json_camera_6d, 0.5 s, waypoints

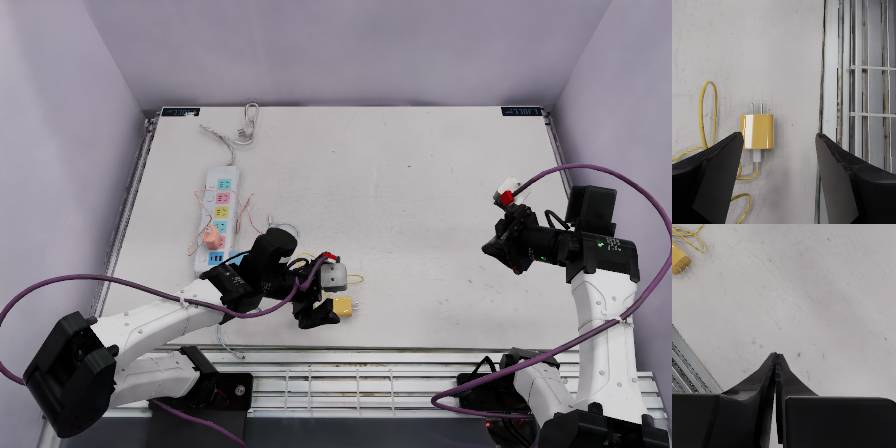R 279 42 836, -62 -15 77, 64 -66 39, 0. L -2 156 894, 86 24 45, 4 84 -53, 61. Camera 962, -3 -52 -86
{"right": {"position": [0.279, 0.042, 0.836], "rotation": [-0.451, -0.737, -0.504, 0.644, -0.659, 0.388], "gripper": 0.000}, "left": {"position": [-0.002, 0.156, 0.894], "rotation": [0.507, -0.479, -0.717, 0.042, 0.844, -0.534], "gripper": 0.061}}

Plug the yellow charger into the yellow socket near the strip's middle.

{"right": {"position": [0.279, 0.042, 0.836], "rotation": [-0.451, -0.737, -0.504, 0.644, -0.659, 0.388], "gripper": 0.000}, "left": {"position": [0.007, 0.168, 0.928], "rotation": [0.517, -0.482, -0.707, 0.051, 0.842, -0.537], "gripper": 0.063}}
